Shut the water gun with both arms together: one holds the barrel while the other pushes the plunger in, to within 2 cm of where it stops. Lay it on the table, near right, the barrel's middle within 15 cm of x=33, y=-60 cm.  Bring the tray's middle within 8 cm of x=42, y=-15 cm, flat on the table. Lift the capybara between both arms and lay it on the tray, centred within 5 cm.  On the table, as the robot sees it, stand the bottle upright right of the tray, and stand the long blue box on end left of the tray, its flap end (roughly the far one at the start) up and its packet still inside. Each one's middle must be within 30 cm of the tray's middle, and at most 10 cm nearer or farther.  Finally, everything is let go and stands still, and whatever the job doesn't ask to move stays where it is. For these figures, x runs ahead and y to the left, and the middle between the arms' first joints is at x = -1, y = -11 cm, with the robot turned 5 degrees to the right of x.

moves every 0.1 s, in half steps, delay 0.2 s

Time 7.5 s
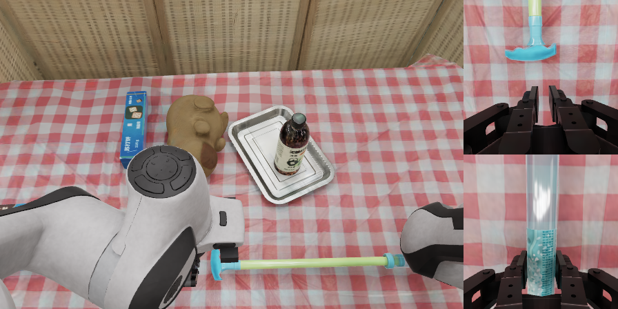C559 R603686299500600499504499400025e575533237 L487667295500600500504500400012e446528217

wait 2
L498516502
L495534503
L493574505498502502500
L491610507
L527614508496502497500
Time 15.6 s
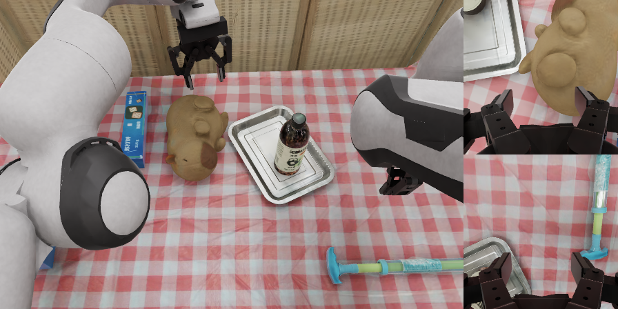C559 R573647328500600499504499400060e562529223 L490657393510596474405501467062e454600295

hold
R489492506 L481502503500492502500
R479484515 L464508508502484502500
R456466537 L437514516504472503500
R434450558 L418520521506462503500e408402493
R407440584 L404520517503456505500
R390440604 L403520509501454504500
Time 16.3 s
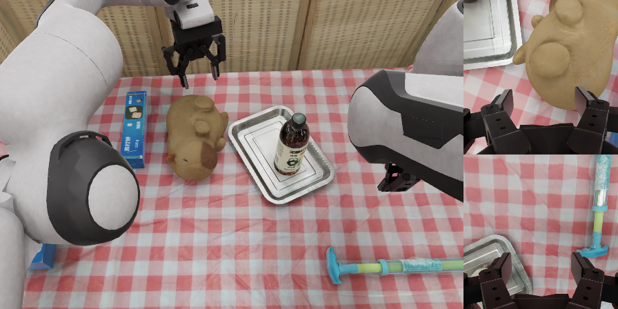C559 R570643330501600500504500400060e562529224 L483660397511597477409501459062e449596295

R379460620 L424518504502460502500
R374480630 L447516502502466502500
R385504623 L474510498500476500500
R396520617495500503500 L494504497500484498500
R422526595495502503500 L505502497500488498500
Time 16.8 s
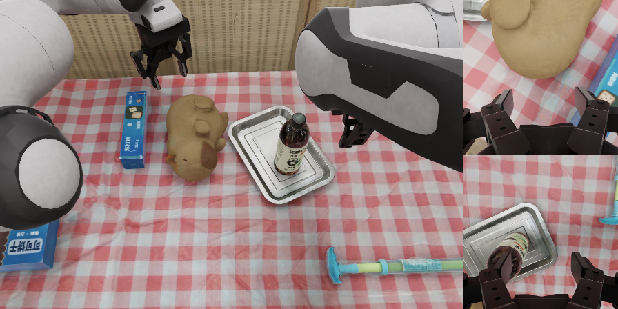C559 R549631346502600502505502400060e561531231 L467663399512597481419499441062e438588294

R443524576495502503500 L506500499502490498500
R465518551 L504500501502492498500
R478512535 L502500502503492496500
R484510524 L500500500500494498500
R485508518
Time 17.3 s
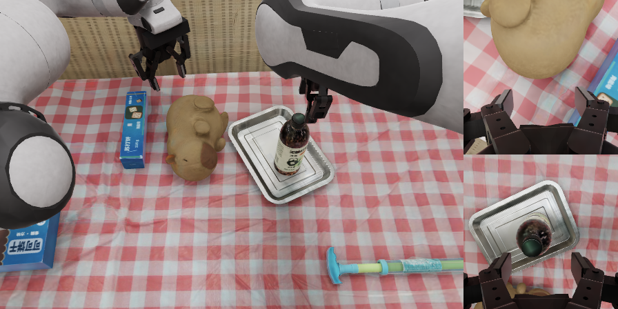C559 R540634357501600501504501400060e561535243 L468663399513597482421499439062e437586294

R485510516
R486510514
R486512512
R490510511
R495506505
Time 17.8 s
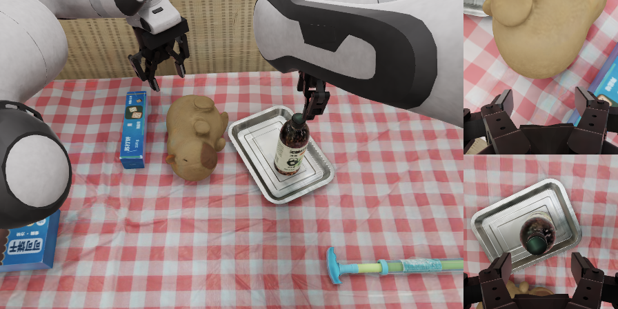C559 R539634358501600500504500400060e561536245 L467663399514597482422499438062e437585293

hold
R502496500
R502494498
R502496498
R503498496
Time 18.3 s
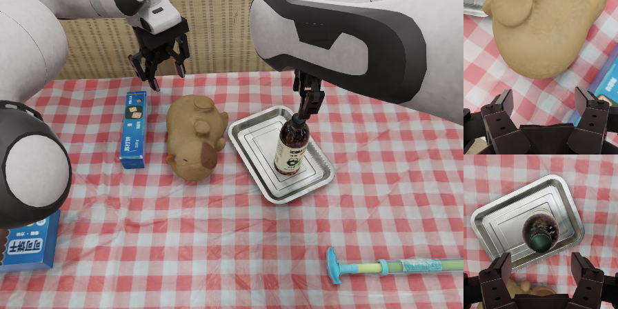C559 R538635360500600500504500400060e561537247 L467663399514597482422499438062e437585293

R503498496
R503498496
R503498496
R503498496
R503498496
R503516496
R501534496
R501568496
R498596500
R497598506
R495588507
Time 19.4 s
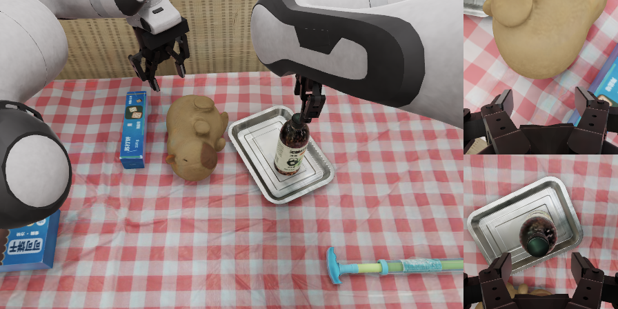C559 R539640358501600499504499400060e561538248 L467663399514597482422499438062e437585293

R494558509504500503460
R494532511504500503460
R494514511506500503460
R494506509506500501460
R495506507504500501464
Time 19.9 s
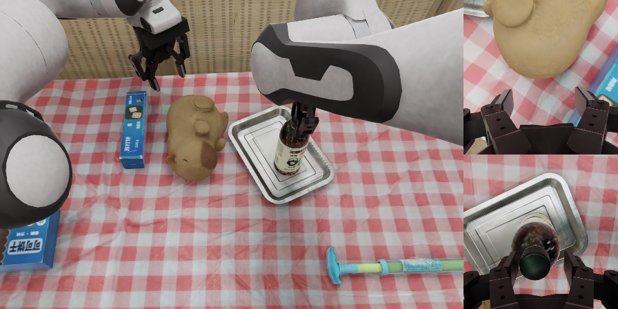C559 R539650358501600498504498400036e561540252 L467663399514597482422499438062e437585293

R497506506504500501472
R497506504504500501473
R497506504502500500473
R498506502
R498506502
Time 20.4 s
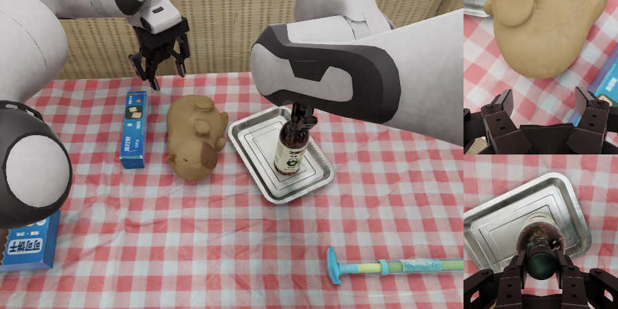C559 R539650359501600499504499400027e561540252 L467663399514597482422499438062e437585293

R498506502
R498506500
R498496500
R498484500
R498466500
R498446500
R498438500
R500432500
R500436498
R501442496
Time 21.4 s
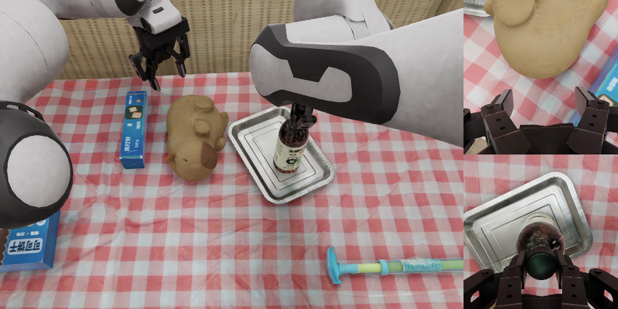C559 R538649360501600501505500400027e561540252 L468663399514597482422499437062e437585293

R501448496
R499452496
R499454496
R499460496
R497472493
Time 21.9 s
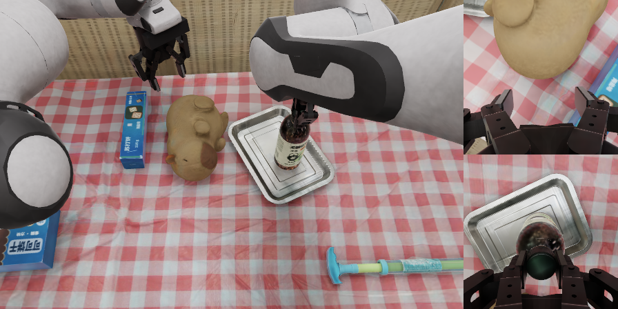C559 R539645360501600501504501400027e561539250 L468663399514597482422499438062e437585293

R497488493
R497500493
R498508498
R500510500
R502508500
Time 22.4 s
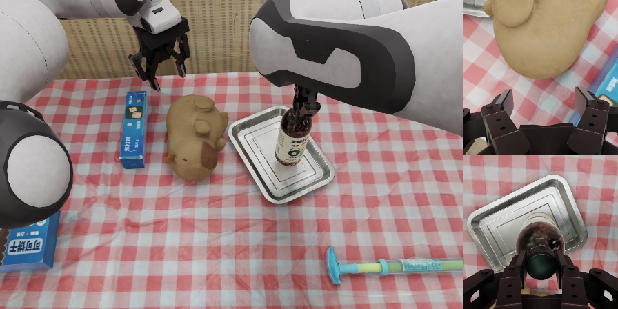C559 R538641359501600500504500400027e561538249 L468663399514597482422499438062e437585293

R502508502
R502508502
R502508502
R502504502
R502502502
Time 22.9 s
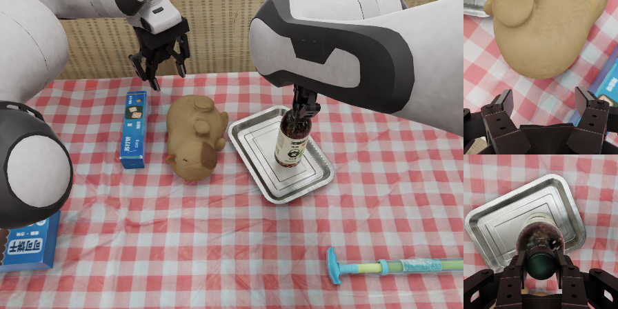C559 R538641359501600499504499400027e561538249 L468663399514597482422499438062e437585293

R501500504
R501498504
hold
hold
hold
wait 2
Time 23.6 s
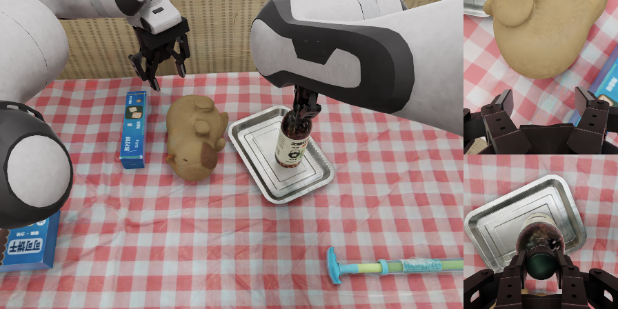C559 R539642359501600499504499400027e561538249 L467663399514597482422499438062e437585293

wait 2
R512500486500494500490
R524500474500488500490
R550500443500476500490
R573498412500466500490
R591494385502456498490
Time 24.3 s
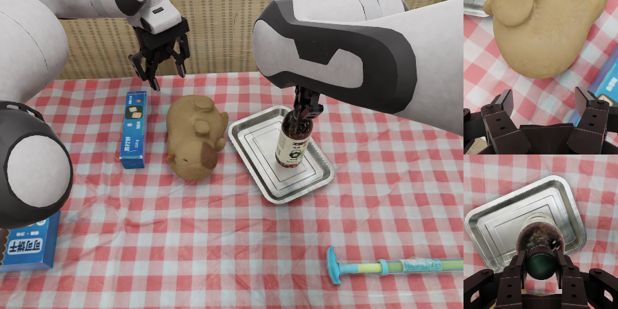C559 R541643358500600499510499401027e561537247 L467663399514597482422499438062e437585293

R602490367502450498490
R606488357502448498490
R605486353503448496490
R604488357505448497490
R600488358504446499490
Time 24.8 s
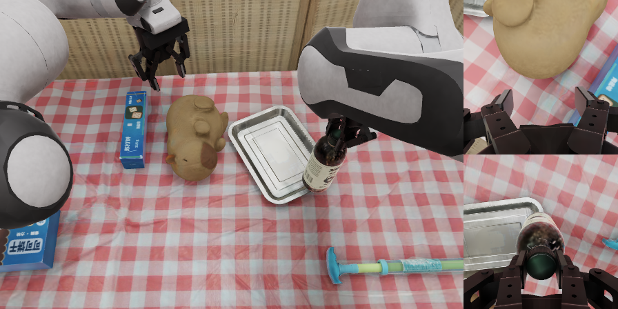C559 R559643340499600498541499409027e562531233 L467663399514597482422499438062e437585293

R585498376504454499490
R570506392504460499490
R542526426504474499490
R520542451504484501490
R504548472502492500490
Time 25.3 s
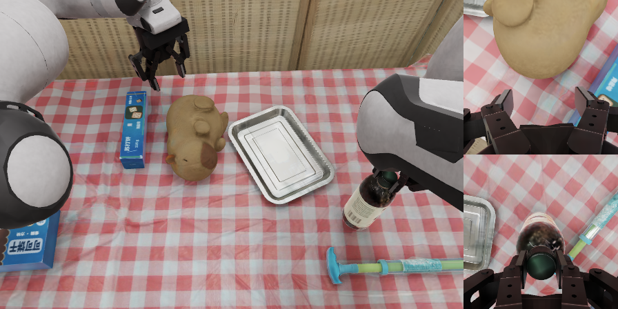C559 R575644320500600499565499424027e561528217 L467663399514597482422499438062e437585293

R499548484
R499532492
R498518498
R498510498500498500528
R498510498500498500528
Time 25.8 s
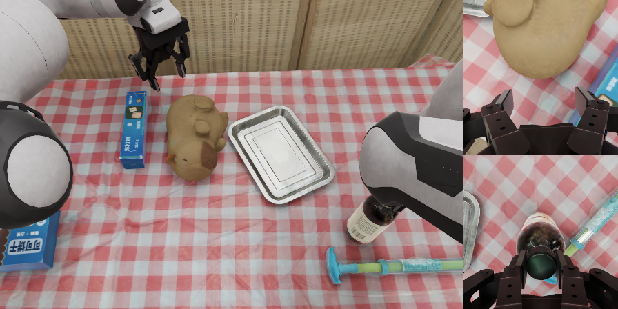C559 R576651317500600500567500426027e561528216 L467663399514597482422499438062e437585293

R498510498500498500528
R499510496500500500519
R497512493498500500510
R497512493
R497510493
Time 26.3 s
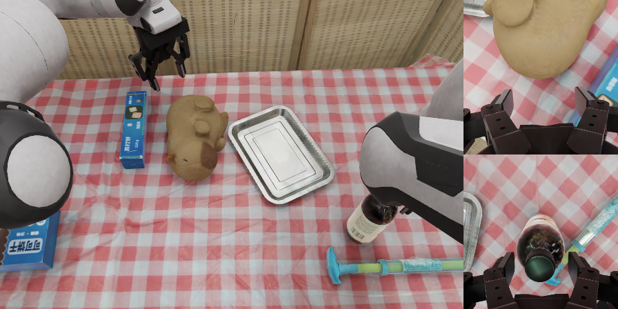C559 R576651318500600501567500426055e561528216 L467663399514597482422499438062e437585293

R499508496
R500504498
hold
hold
hold
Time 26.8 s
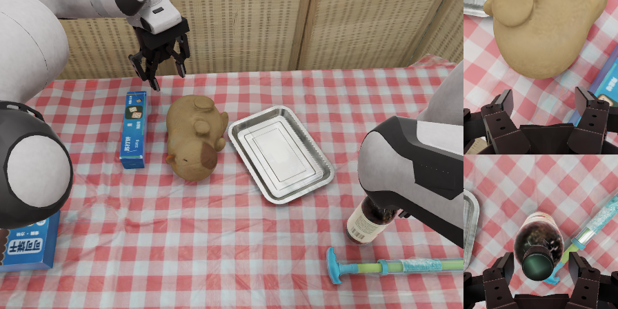C559 R576652317500600500568500426055e561528216 L467663399514597482422499438062e437585293

hold
R502482502
R502466500
R498434510500492500493
R493404517500482500493
R483412540498460500500
R477432557498440500500
R471464570498428500500
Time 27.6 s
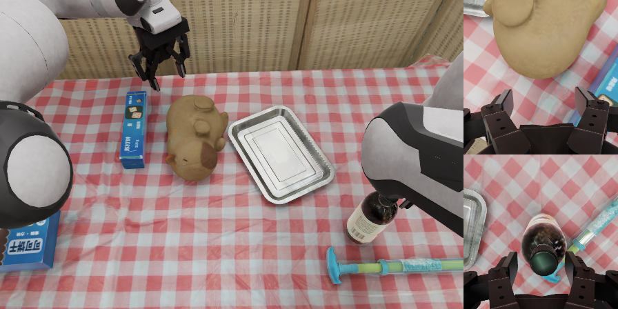C559 R575644320500600502573501431048e561528216 L467663399514597482422499438062e437585293

R471488578494422499500
R469510590492420499500
R470522600492418499500
R466542614492418499500
R461560627492420499500
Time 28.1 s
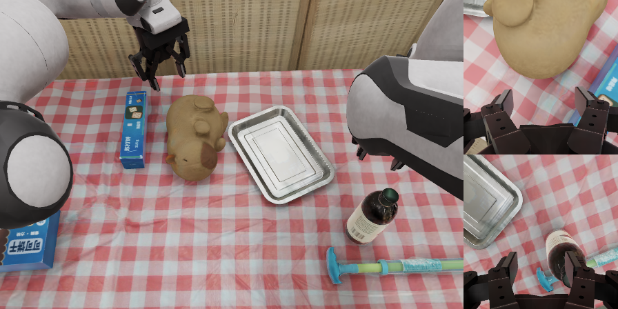C559 R568640334501600503596500472048e562529224 L467663399514597482422499438062e437585293

R460582635494428499500
R457600643496436501500
R457612645496440501500
R457616645498444502500
R460604635498450502500
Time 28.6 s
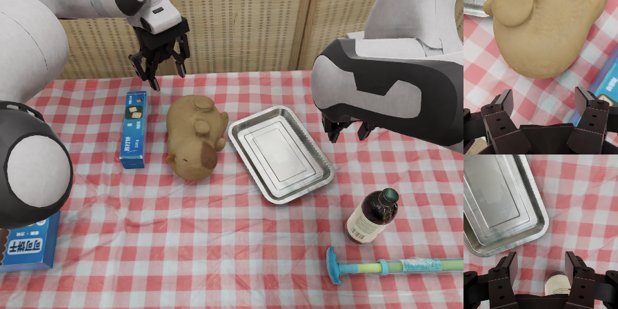C559 R560654355501600501599499517048e564538247 L467663399514597482422499438062e437585293

R464592626500456502500
R475564603500466502500
R483542582500474502500
R493516558500484502500
R498498536500490500500
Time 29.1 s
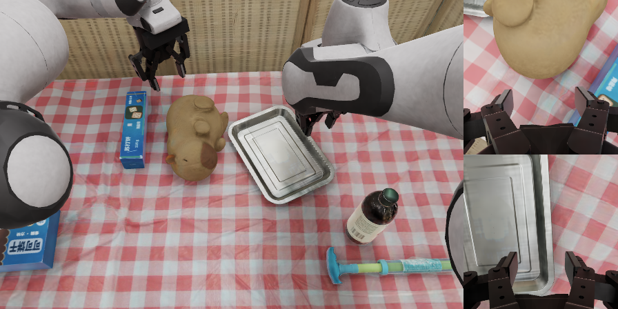C559 R554673373500600500591500541048e565552267 L467663399514597482422499438062e437585293

R500488522500494500500
R502484512
R503484509
R503486507
R503488505
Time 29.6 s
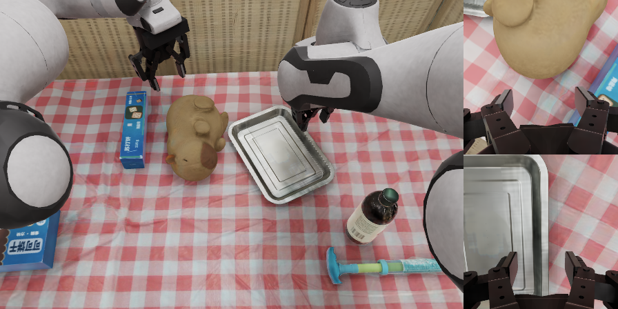C559 R553674376500600502590499544048e565556271 L467663399514597482422499438062e437585293

R502492502
R502498500
hold
hold
hold
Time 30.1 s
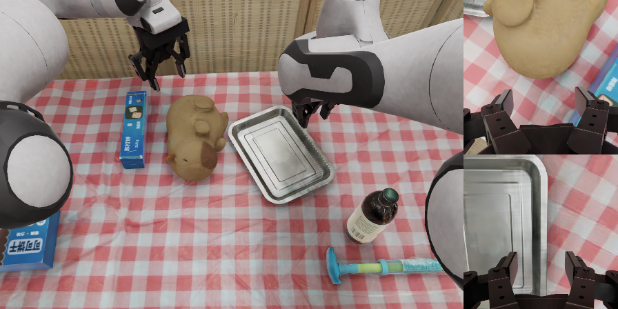C559 R553672377500600501589499545048e565556271 L467663399514597482422499438062e437585293

hold
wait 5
R500512502
R500524502
R500550502
R499574506
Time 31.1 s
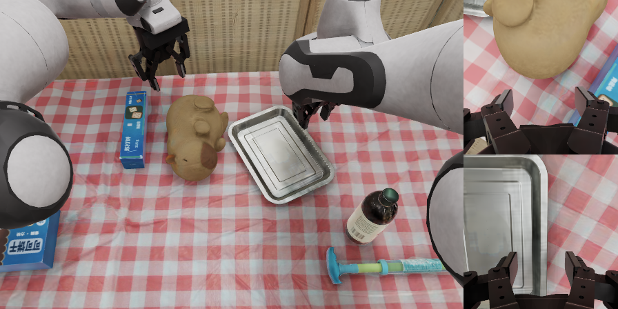C559 R553673377500600500589500545048e566557272 L467663399514597482422499438062e437585293

R499588508
R498592510
R500576512
R500556514
R502530514
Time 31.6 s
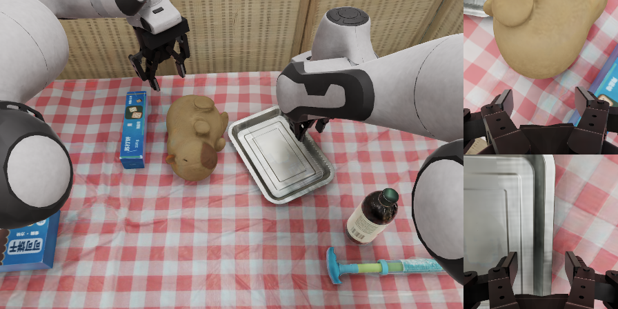C559 R553688376499600499588501547048e566562276 L467663399514597482422499438062e437585293

R502510514
R502500512504504499460
R502496511504504499460
R503498509504504499460
R501500504502504498466
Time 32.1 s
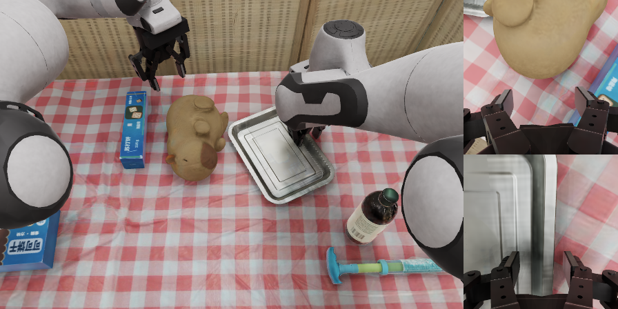C559 R553691377499600499588501547034e567566278 L467663399514597482422499438062e437585293

R501502504502502498475
R500502502502502498482
R500502500502500498482
R500502500502500498482
hold
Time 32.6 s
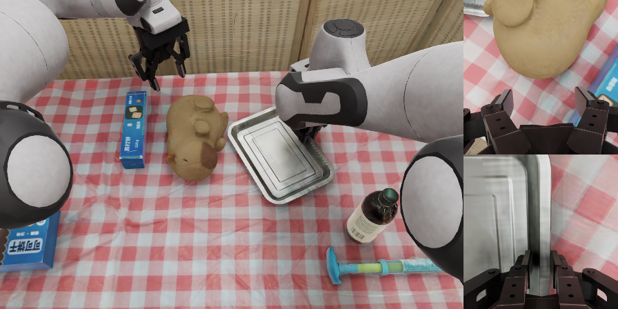C559 R553691377499600500589501546018e566566278 L467663399514597482422499438062e437585293

hold
hold
hold
R501490496
R501480496
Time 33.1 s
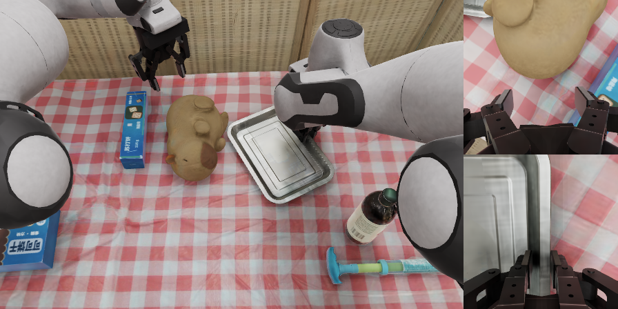C559 R553691378500600501589500546018e566566278 L467663399514597482422499438062e437585293

R501470496
R501462496
R501464494
R501470492
R500476488
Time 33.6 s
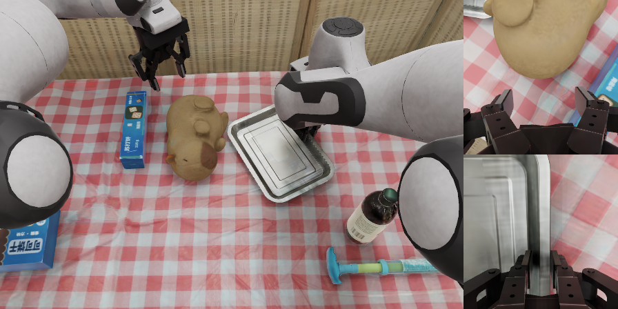C559 R553689379500600502589499545018e566565278 L467663399514597482422499438062e437585293

R500482486
R500482486
R500482486
R500484486
R500488486
R500492488
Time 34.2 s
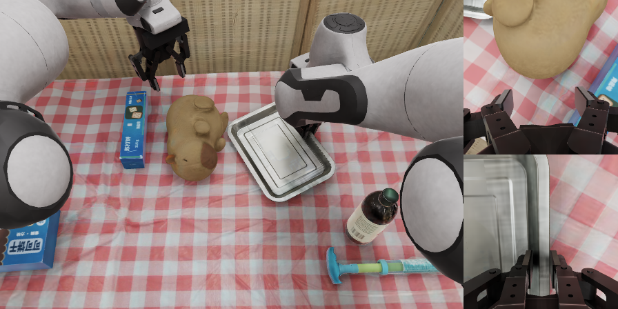C559 R553687379500600502589499545017e566564277 L467663399514597482422499438062e437585293

R499498492
R499502494
R498504498
R498504500
R498504500
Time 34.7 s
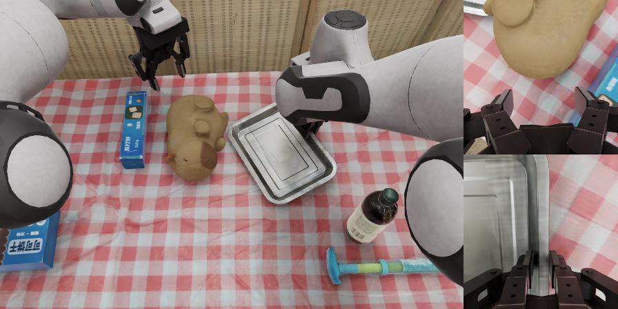C559 R553686377501600501589499546016e566562276 L467663399514597482422499438062e437585293

R498504502
R498504502
R498504502
R497502504
R497502504
R497504504
R496504487500510502490
R494504473500518502490
R488502437500538500490
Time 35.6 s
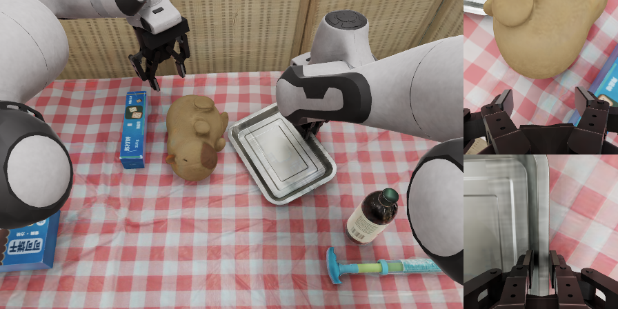C559 R553686377500600500589500545016e566562275 L467663399514597482422499438062e437585293

R485500406500554498490
R479496381502566498490
R475494364503572496490
R471490354503576494490
R468488347503578494490
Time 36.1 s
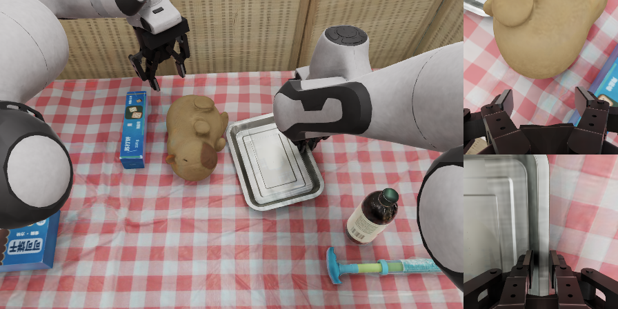C559 R549688364498600498599502516016e564556270 L467663399514597482422499438062e437585293

R462488344505580495490
R458488345505580497490
R453486351505582497490
R450486356505582497490
R443486361505580497490
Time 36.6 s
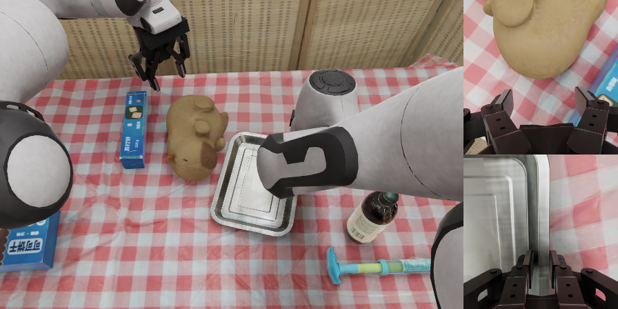C559 R540688337499600498594500467016e557544258 L467663399514597482422499438062e437585293

R438486367506580499490
R436486378506576499490
R437486391506572499490
R446488410506564499490
R451490425506556501490
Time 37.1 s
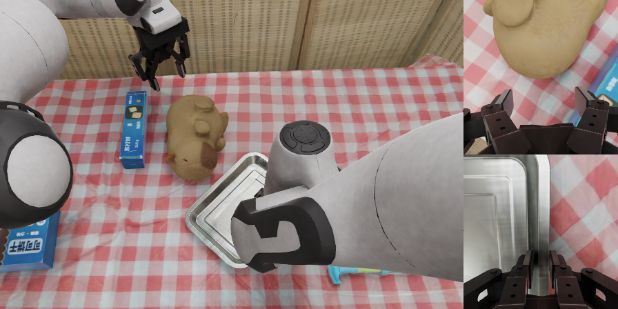C559 R528688313501600497568498427016e552537246 L467663399514597482422499438062e437585293

R457492440506550501490
R460496449506544501490
R469502465506534501490
R479508478506524501490
R489508490506514501490
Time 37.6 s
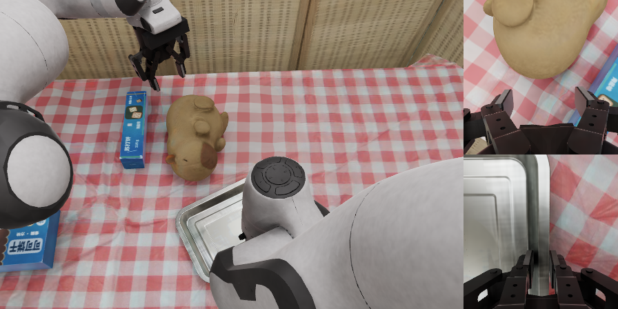C559 R519688301501600498544498410016e549535240 L467663399514597482422499438062e437585293

R496506499504508501490
R500504502504506501526
R499504504504504501526
R499504504504504501525
R497502506504504501516
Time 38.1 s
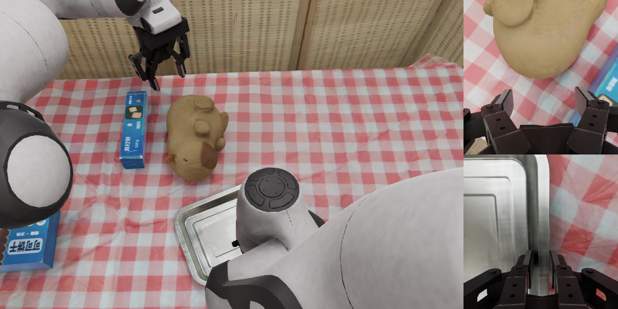C559 R518689299501600499540498408026e548535239 L467663399514597482422499438062e437585293

R495500507504504501507
R493500507
R495502505
R497502504
hold
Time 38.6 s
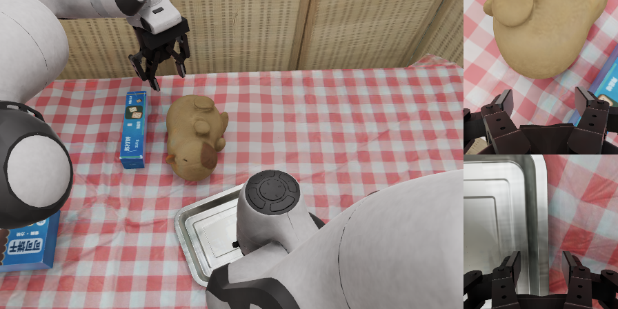C559 R518689299500600500538500408042e548535239 L467663399514597482422499438062e437585293

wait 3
R500480502
R500460502
R494426509501516504520
R492394513503532509520
R482390525504554515516
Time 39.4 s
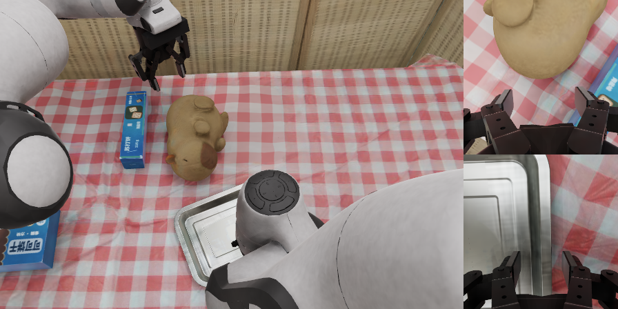C559 R517687300500600501536501407046e548534237 L467663399514597482422499438062e437585293

R474398534505568519507
R467422539505578521500
R463444543503582521500
R456462548502582523500
R451472555502584523500
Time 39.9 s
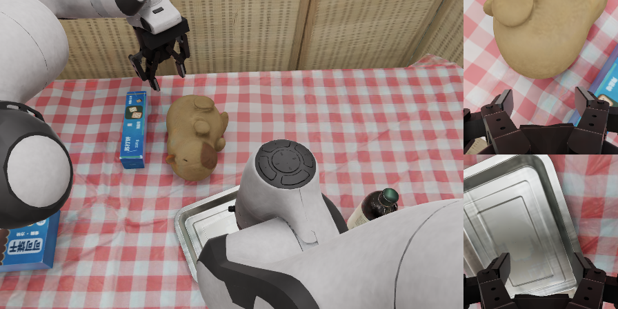C559 R513672309491599509495508400062e552531229 L467663399514597482422499438062e437585293

R445480564504584523500
R442488570504584523500
R437494577504584523500
R436498581504584523500
R438502585505578521500
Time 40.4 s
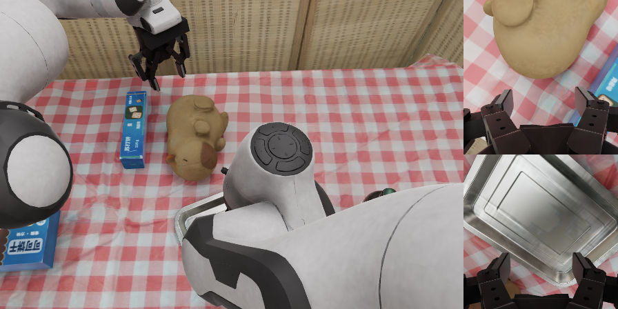C559 R504667320485597520442508419062e550532232 L467663399514597482422499438062e437585293

R441504588505572519500
R451506577504554513500
R461506569503540509500
R474504547501524504500
R487502530502512502500
